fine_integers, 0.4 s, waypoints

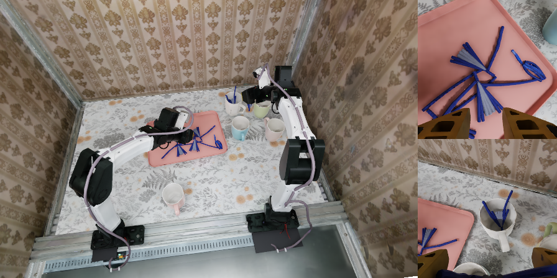R 474 -278 251, 70 43 -58, 45 -89 -11, 66. L 378 7 123, 47 -47 -74, -51 -84 21, 24. Camera -192 -49 961, 54 -4 -84, -10 -100 -2
47360,-27800,25148,-24886,-5183,-12392,6605,37826,701,12254,25572,-6119,8566,2391

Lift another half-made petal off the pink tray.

54613,-36376,22190,-26957,-1537,-13825,6216,41182,-1536,8506,29485,-2920,6017,2418
